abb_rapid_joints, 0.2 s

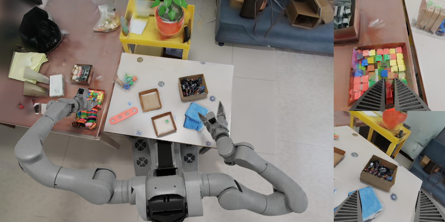R joints -138 -62 66 -168 113 -62 -56, 378 -266 248, 79 0 -61, 30 -88 38, 119. L joints -43 72 157 -94 -93 33 -5, 549 437 51, 40 -11 -91, -30 -95 -2, 17. Camera 31 -15 1329, 31 -1 -95, -8 -100 -1
T_ROB_R: MoveAbsJ [-138.0,-61.6,66.0,-167.8,113.4,-61.9,-56.5], vmax, fine, tool0;
T_ROB_R: g_MoveTo 119.0;
T_ROB_L: MoveAbsJ [-42.9,72.3,157.3,-93.7,-93.5,33.2,-5.2], vmax, fine, tool0;
T_ROB_L: g_MoveTo 16.8;

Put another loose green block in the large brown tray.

T_ROB_R: g_MoveTo 119.6;
T_ROB_L: MoveAbsJ [-41.9,72.1,156.9,-93.2,-94.0,32.4,-5.3], vmax, fine, tool0;
T_ROB_L: g_MoveTo 19.0;
